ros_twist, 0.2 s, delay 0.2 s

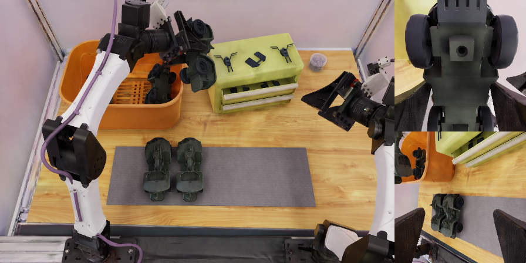R 299 -265 291, 77 51 -40, 6 -67 -74, 84. L 459 43 314, 52 -73 -44, -20 -61 77, 73. Camera -183 21 969, 51 2 -86, 1 -100 -1

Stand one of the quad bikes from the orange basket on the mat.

right_twist: {linear: {x: -0.002, y: 0.017, z: 0.033}, angular: {x: 0.48, y: -0.09, z: -0.14}}
right_gripper: {position: 0.085}
left_twist: {linear: {x: -0.049, y: -0.134, z: 0.006}, angular: {x: -0.41, y: 0.17, z: -0.22}}
left_gripper: {position: 0.032}
